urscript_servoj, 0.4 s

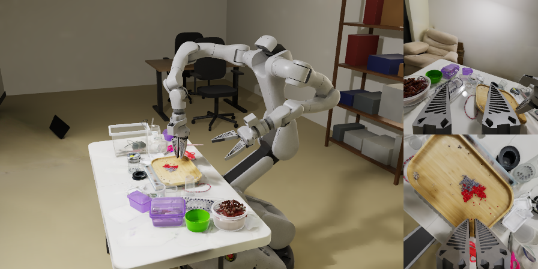R joints 30 -25 -122 -91 131 -59 -27, 447 -84 63, 0 0 -100, 72 -70 0, 15. L joints 140 -16 -10 -167 -17 32 -11, 355 255 219, 93 -1 -37, 10 -95 29, 119. Camera 958 1691 856, -32 -88 -34, -94 34 0
servoj([0.5300, -0.4401, -2.1253, -1.5844, 2.2854, -1.0325, -0.4738]) # right
rq_move(224) # right
servoj([2.4474, -0.2838, -0.1695, -2.9126, -0.2881, 0.5526, -0.1986]) # left
rq_move(2) # left

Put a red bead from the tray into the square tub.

servoj([0.5068, -0.4341, -2.1276, -1.5716, 2.2667, -1.0198, -0.4654]) # right
rq_move(221) # right
